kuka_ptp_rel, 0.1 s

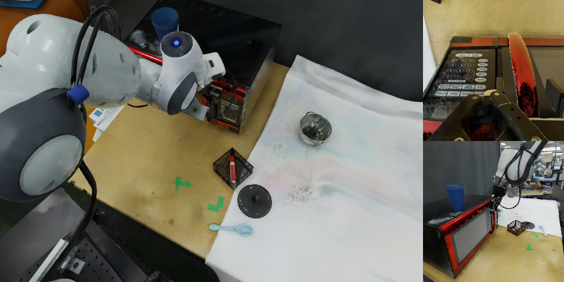R joints 4 36 5 -110 -4 165 -4, 693 118 224, 31 7 -95, -24 97 0, 53. Camera 288 -253 966, 36 30 -89, 64 -77 0

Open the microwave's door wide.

PTP_REL {A1 -0.01, A2 0.02, A3 -0.03, A4 0.00, A5 0.03, A6 0.03, A7 -0.11}
GRIP(52.4)
